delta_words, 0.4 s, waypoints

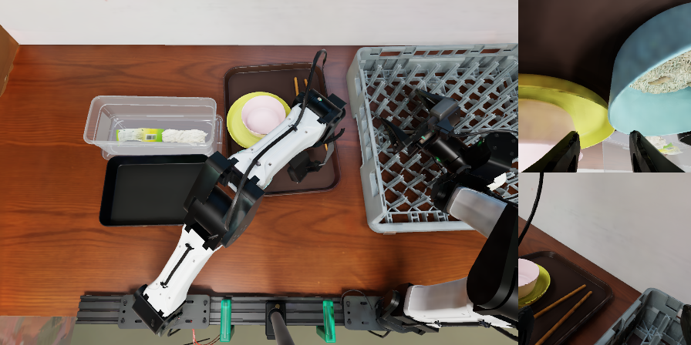R 302 578 347, -61 3 79, 77 -23 60, 90. L 18 715 312, -44 87 21, -63 -13 -77, 31. Camera 792, 0 94 33, 100 0 0

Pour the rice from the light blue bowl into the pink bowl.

R tipaway 0 open 1 L left 6 down 30 near 4 tipnear 2 tipleft 2 close 1
